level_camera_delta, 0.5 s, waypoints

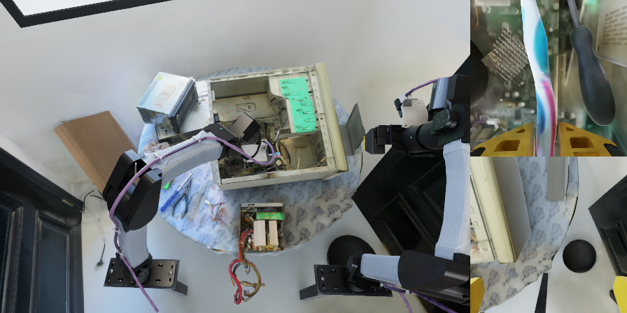R 382 550 367, -1 89 46, 100 2 -2, 93. L 7 754 437, 18 94 29, 13 27 -95, 13. Camera 861, -1 85 52, 100 1 0

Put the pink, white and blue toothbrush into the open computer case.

R500500500 L503539503496502500493
